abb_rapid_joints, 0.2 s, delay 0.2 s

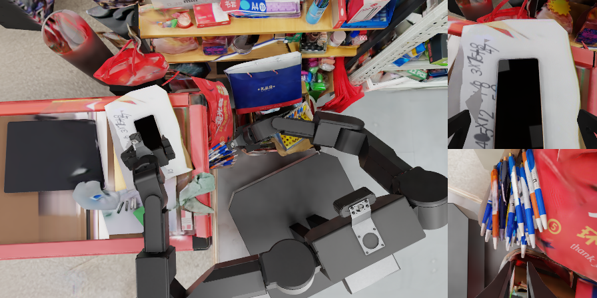R joints -39 1 61 -71 -33 33 61, 382 149 333, 4 49 -87, 100 -3 3, 14. L joints 62 -77 -59 103 86 16 -51, 482 421 625, 68 -12 -72, -13 -99 4, 99. Camera 289 255 1654, 7 -4 -100, -43 -90 0
T_ROB_R: MoveAbsJ [-38.6,1.2,60.6,-71.4,-32.6,32.9,61.4], vmax, fine, tool0;
T_ROB_R: g_MoveTo 14.4;
T_ROB_L: MoveAbsJ [61.9,-76.9,-58.7,102.7,85.8,16.4,-50.7], vmax, fine, tool0;
T_ROB_L: g_MoveTo 99.1;

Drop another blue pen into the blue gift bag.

T_ROB_R: MoveAbsJ [-36.4,-0.9,63.4,-63.7,-28.0,32.9,53.7], vmax, fine, tool0;
T_ROB_R: g_MoveTo 14.1;
T_ROB_L: g_MoveTo 99.8;
